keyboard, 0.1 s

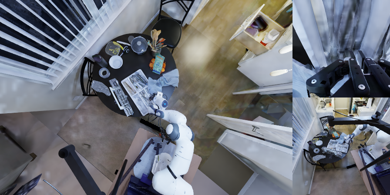R 58 1412 94, -35 89 28, -84 -16 -53, 13. Camera 1441, 0 100 5, 100 0 0

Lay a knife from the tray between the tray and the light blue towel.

> x1
